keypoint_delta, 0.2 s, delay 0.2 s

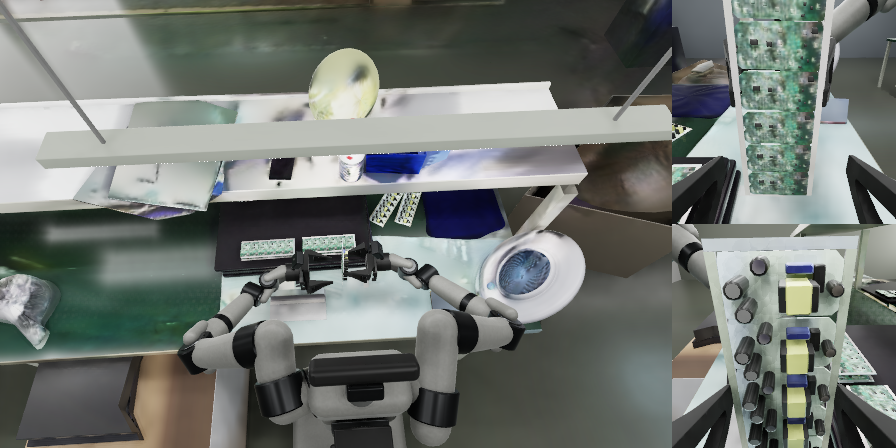R 26 1122 505, -100 1 -5, -5 0 100, 63. L -28 1154 497, 100 -1 5, 5 0 -100, 79. Camera 1323, 0 87 50, 100 0 0

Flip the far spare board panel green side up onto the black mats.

R500500500500500504500500495 L529498508501507495500503504
